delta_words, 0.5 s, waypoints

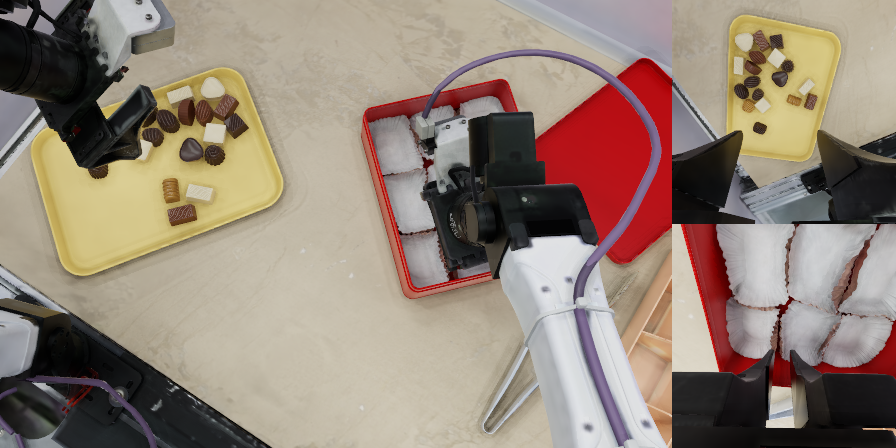R 143 692 162, -11 96 27, 95 1 32, 16. L -238 572 280, 42 88 24, 52 -1 -85, 87. Camera 751, 0 96 27, 100 0 0

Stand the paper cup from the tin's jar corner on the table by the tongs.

R left 11 down 8 near 5 tipnear 1 ccw 1 tipright 1 close 1
